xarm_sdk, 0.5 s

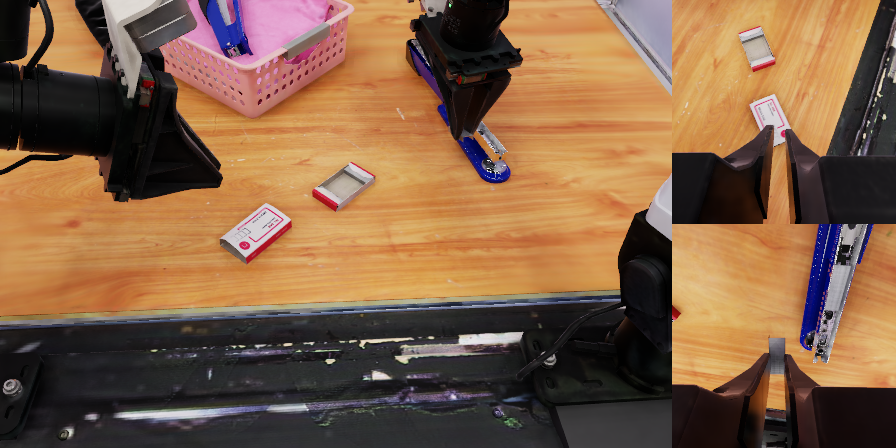R 270 -195 64, 14 5 -99, 27 -96 -1, 11. L 144 60 123, 34 -83 -43, -92 -38 1, 8. Camera -218 -27 437, 68 -4 -74, -6 -100 0
right.set_servo_cartesian([270.5, -195.3, 63.8, -179.6, -8.6, 15.4])
right.set_gripper_position(111)
left.set_servo_cartesian([143.5, 59.9, 123.3, 178.8, -64.2, -66.3])
left.set_gripper_position(80)

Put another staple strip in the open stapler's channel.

right.set_servo_cartesian([279.1, -223.4, 63.1, -179.9, -7.1, 12.7])
right.set_gripper_position(41)
left.set_servo_cartesian([142.2, 59.1, 124.9, 179.0, -64.6, -66.8])
left.set_gripper_position(74)
